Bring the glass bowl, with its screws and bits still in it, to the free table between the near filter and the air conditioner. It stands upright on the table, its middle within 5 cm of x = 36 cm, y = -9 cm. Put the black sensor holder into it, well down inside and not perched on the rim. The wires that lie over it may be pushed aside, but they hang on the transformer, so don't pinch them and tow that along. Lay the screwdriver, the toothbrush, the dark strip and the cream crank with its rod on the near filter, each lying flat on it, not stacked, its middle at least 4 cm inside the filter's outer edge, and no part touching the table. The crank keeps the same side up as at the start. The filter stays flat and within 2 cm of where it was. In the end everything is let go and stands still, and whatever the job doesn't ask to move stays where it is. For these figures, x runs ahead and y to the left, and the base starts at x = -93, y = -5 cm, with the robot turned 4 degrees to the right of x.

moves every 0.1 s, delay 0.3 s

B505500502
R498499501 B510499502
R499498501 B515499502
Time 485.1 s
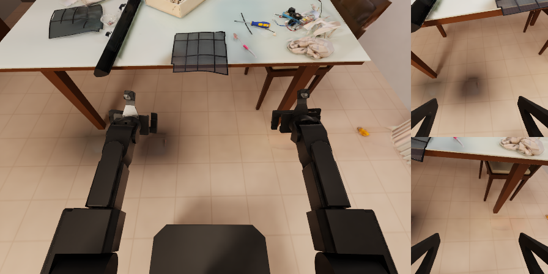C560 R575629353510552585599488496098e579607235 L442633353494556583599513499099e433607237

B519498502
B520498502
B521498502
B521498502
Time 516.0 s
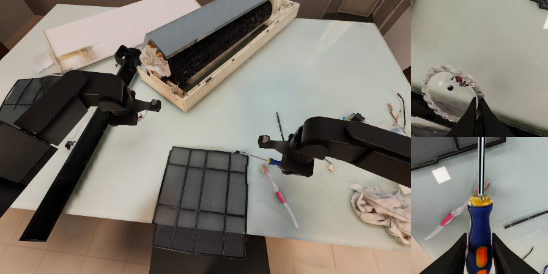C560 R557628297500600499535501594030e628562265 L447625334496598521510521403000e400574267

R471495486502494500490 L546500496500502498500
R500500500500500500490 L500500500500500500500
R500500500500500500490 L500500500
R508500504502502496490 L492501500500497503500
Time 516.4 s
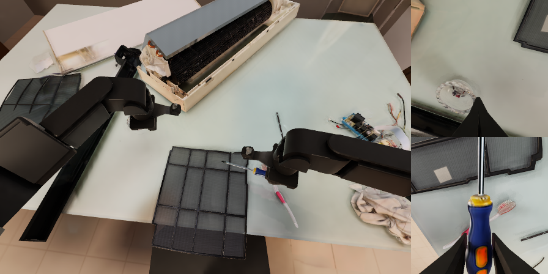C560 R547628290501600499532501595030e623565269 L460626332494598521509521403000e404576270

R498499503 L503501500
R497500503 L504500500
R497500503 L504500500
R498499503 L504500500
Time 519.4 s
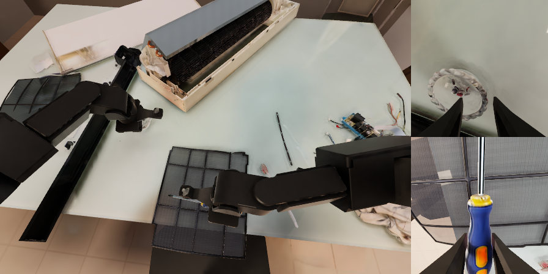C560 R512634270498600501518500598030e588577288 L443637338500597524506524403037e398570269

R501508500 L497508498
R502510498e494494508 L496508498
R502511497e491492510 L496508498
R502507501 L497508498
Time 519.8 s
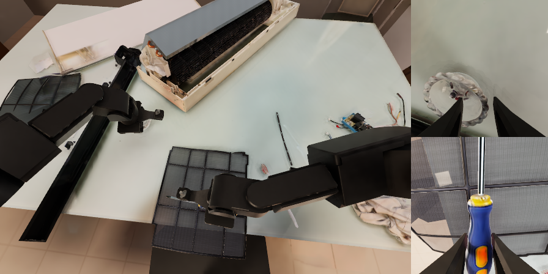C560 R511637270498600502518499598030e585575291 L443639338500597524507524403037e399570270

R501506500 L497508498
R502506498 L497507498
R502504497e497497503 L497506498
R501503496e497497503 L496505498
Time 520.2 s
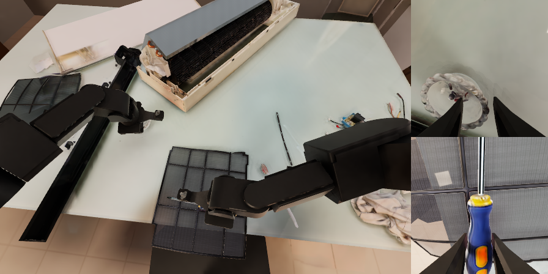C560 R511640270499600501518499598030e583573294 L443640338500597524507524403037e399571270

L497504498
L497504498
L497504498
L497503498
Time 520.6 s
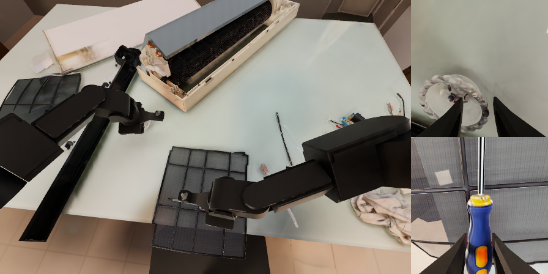C560 R511641270499600501518499598030e582573294 L443640338500597524507524403037e399571270

L499503498
L499502498
hold
hold
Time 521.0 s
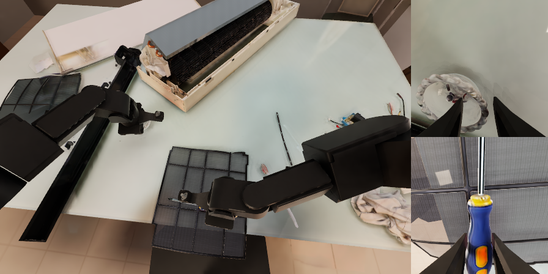C560 R511641269499600500518500598030e582573294 L442641338499597523507523403037e399571270

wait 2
R500500500499500500514 L497500498
R500500500499500500509 L495501495
R501500501501500500508 L495500496500500501463
Re497496504 L495498498500501501463
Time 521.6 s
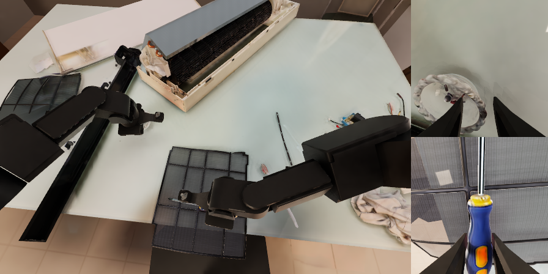C560 R511641269499600499518501598030e582573294 L442642337499597523507523403037e399571270

Re497496504 L496496501501501500478
L495496502501500501494
L494495502501500501494
L495495502501500501494
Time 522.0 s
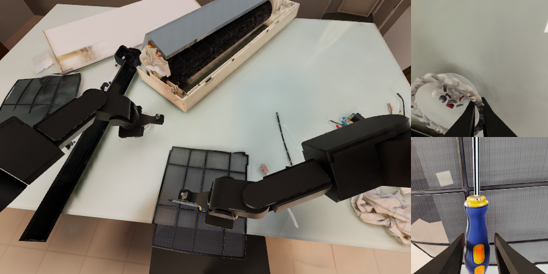C560 R511641270499600501519499598036e582572295 L443643336500598522507522403007e399571269

R500491499 L497484501
R501483499 L500472500
R504476501500504501500 L514470501
R509476503500508501500 L524471503503500498494
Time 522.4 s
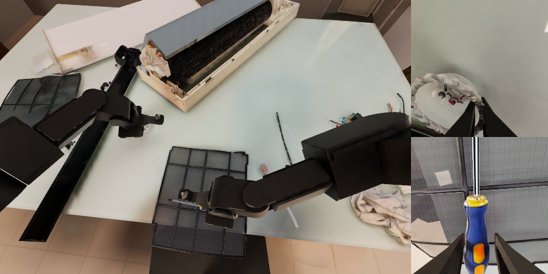C560 R512641270500600500519500598036e582571295 L442642335498598521507521402007e399571269

R516479504500511502500e515483506 L534480500502501497494
R522481507500513501500e518479507 L541488498502502497494
R525484508501510500500 L548494496501502497494
R525489503499510500500 L550496494501502496494
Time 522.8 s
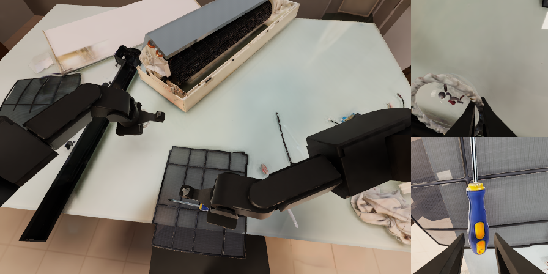C560 R514633270499600499530501595036e584568296 L445634333495598521507521402007e399571269

R524493502499511500500 L547499494500502497494
R520494503500511501500e519489497 L545500493500502497494
R519495502500512501500e517490497 L547499495500502497494
R522495504500512500500 L546499496500502498494e523506515
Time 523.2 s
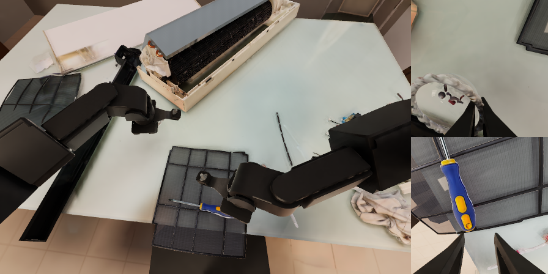C560 R524628273501600500543499590036e592563297 L459632333496597523507523403007e405575271

R525497505500513500500 L546500497500502497494e523503518
R526498505500514500500 L544497500500502498494
R525498504499514501500 L544496504
R525500501498515501500e526494485 L545497504
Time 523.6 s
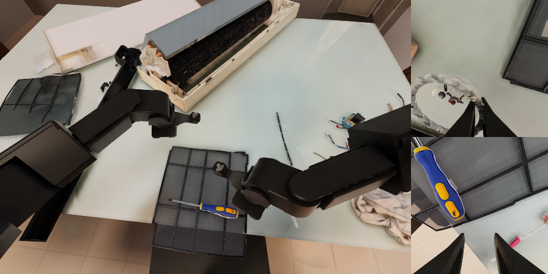C560 R532627276500600501558499581036e600560294 L474634330497598522506522403007e413579275

R526502499498515500500e524496484 L541499504e528500519
R523501499499513500500 L539501504e527496520
R521501499499514501500 L538499506
R520502497498514501500 L541500503
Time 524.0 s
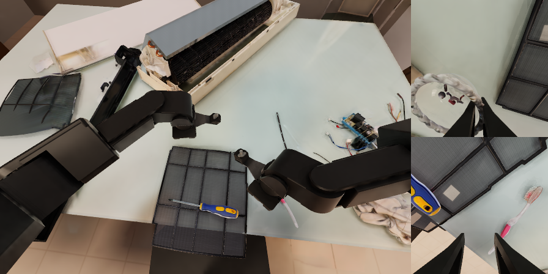C560 R541626279500600502573499569036e610557289 L489634330499598522507522403007e422581280

R520503498499512500500 L542501503
R520503500499509500500 L538502504
R514503496498505500500 L524500505e519492515
R516505499499507500500 L515505504e512491513
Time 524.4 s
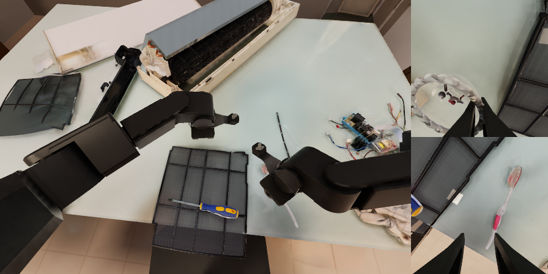C560 R548626281500600502584499555036e617556284 L502635331499598522507522403007e432581285

R518508500499509500500 L509510505
R518508498499508499500 L505510503
R514511498499506499500 L508506501
R509513498499505500500 L510504500
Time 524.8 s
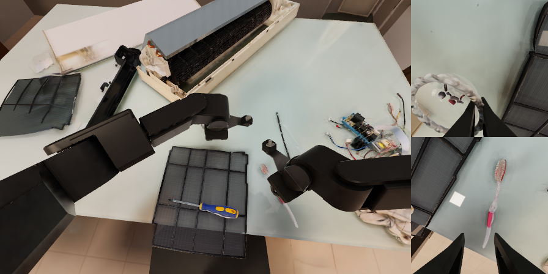C560 R553627282498600501588501548036e621555279 L508637332499597523507523403007e438580288

R511515497499505499500 L508505500
R511512497499504498500 L506504500e504494507
R508510496498503499500 L507502500e504493508
R506510497 L504499501
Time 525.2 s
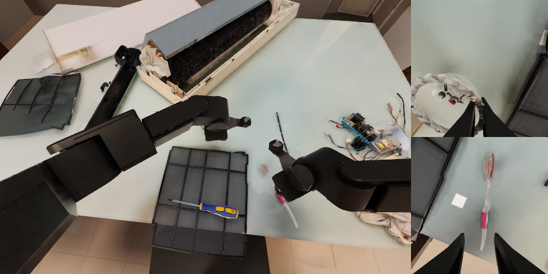C560 R556630282498600502590501544036e624556276 L508640332499597523507523403007e439580289

R506511496 L502498505
R507512496499502498500 L502499505
R505511496 L502499505
R504508496 L502498505
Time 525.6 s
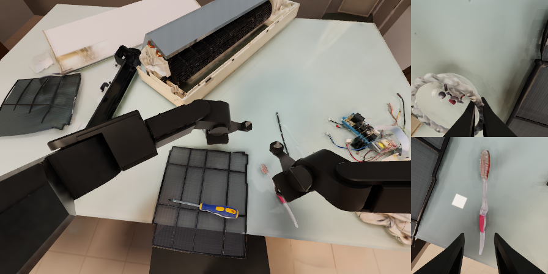C560 R557633283498600502590501543036e624557275 L510642330499598522505522403007e439579290

R503506495 L502497505e502494506
R502505495 L503497505e502494506
R502505494 L502496504
R502504495 L501499502
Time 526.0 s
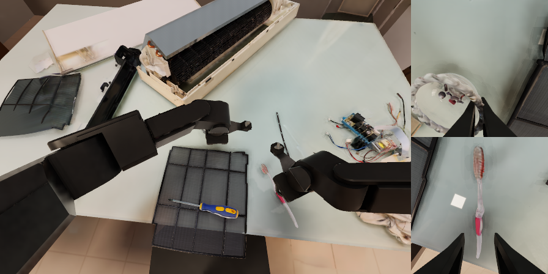C560 R558634283499600502591500542036e624557274 L510642331499598522507522403007e439579290

R502504494
R502503497
R501502499 L502499500
L502498501
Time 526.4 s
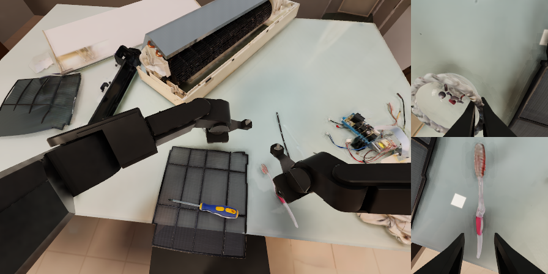C560 R558635282500600501591500542036e624558274 L509642332498597522506522403007e439578291

L502499501
hold
hold
hold
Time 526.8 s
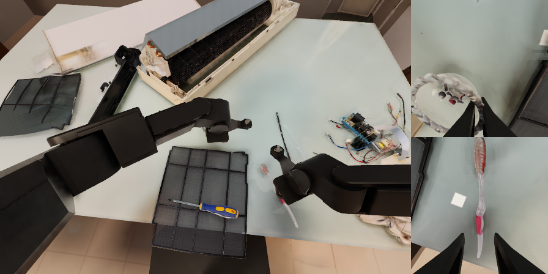C560 R558636281500600501591500542036e624558274 L509641332499597522507523403007e439577291

L502499499
L501500499500501500522
L501500499500501500522
L501500499500500500517
hold
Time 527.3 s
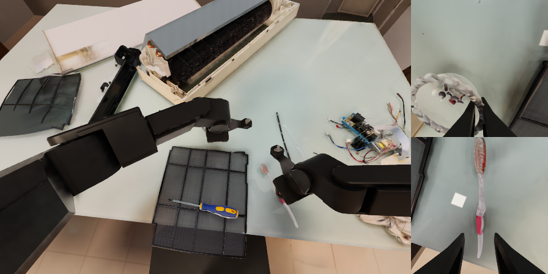C560 R558636281500600501591500541036e624558274 L510641332499597522507522403011e440577291

hold
hold
hold
R501502499 L499488496
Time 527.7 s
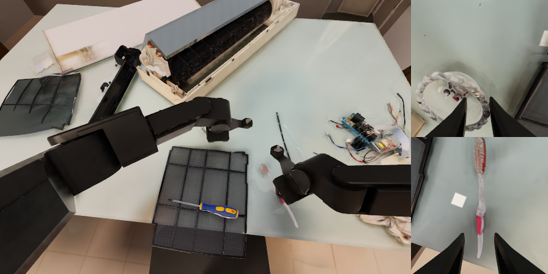C560 R558636281500600501591500541036e624558274 L510641332499597523507523403027e439577291

R501504499 L499474493
R501507498 L492466494
R501507498 L478466499
R501505499 L474479505e472481506
R500504499 L470489506502499500506e471478506
R499505500 L464493505502501502506
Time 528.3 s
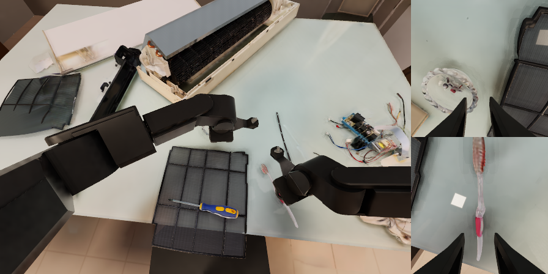C560 R558638281500600501591500541036e624559273 L510631328499598521505521402027e436575292

R499506498 L456496502501499502506
R499506499 L454498502
R497506499 L458496501500500500505e464480495
R497506500 L458495501e466477496
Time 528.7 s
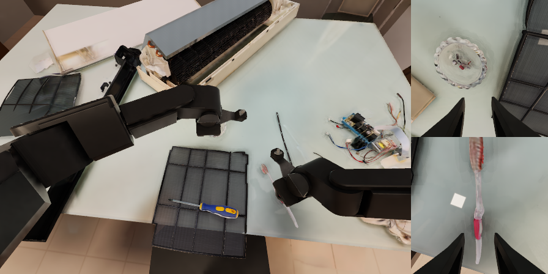C560 R559640281500600501591499541036e624560272 L498628330499597523506523403034e426569292

R497506499 L454493505502499503505
R497506500 L457495503
R497505499 L459495501500499500505
R497505499 L458494502
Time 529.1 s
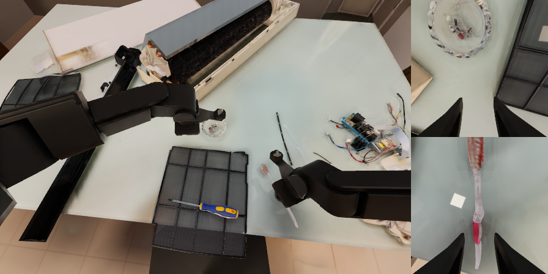C560 R559642281500600501591499541036e624561272 L484626330499597523506523403039e414564289

R497503499 L456493504501499501505e471478489
R498503499 L457491505e472477489
R497502499 L456491504501499502506
R497502499 L457495500
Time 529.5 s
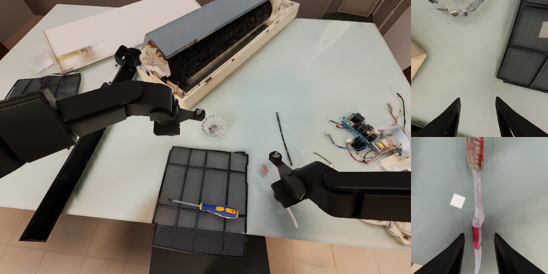C560 R559644281500600501591499541036e623562272 L471626330501598522506522403044e404558285

R496501499 L457495501500498501505
R496501499 L457493503
R496502499 L455493504501498502505
R497502499 L456493504501498502500
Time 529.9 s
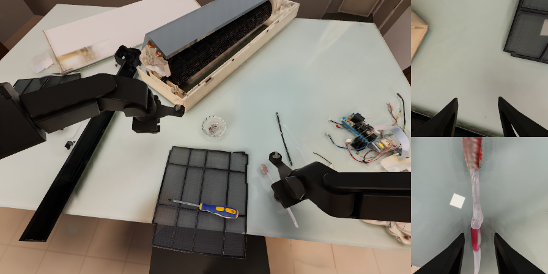C560 R559644281500600501591499541036e623562272 L458624330501598522505521402050e395552280

R498501499 L466495505502497502500
R498501500 L468496505502497503500
R498501500 L472495504
R498501499 L468495505501497502500
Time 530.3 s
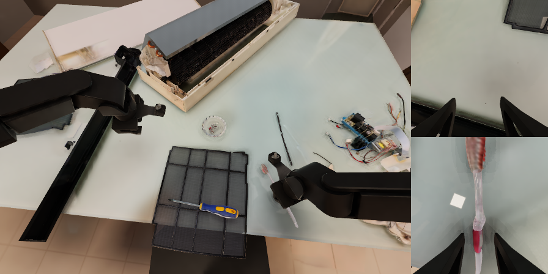C560 R559645281500600501591499541036e623563272 L446623330500598521505521402054e389547276

L469495506501497502500
L477496506502497502500
L481495505502497502506
L481496503501498502506
